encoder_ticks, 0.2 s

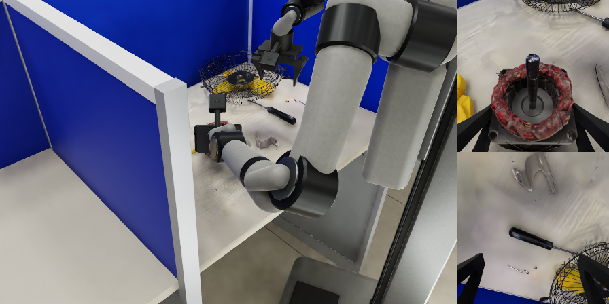R joints -55 72 -75 -141 -7 57 -58, 307 -170 172, 0 0 -100, 100 4 0, 89. L joints -12 48 -48 -112 21 12 -19, 403 2 66, 37 -78 -51, -90 -43 1, 70. Camera 0 807 715, 33 -71 -62, -91 -42 0
1424,2867,1190,447,1971,2701,1390,89,1917,2594,1498,776,2284,2180,1829,70

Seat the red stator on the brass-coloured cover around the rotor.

1425,2866,1187,444,1970,2706,1394,89,1917,2588,1499,784,2278,2177,1828,29
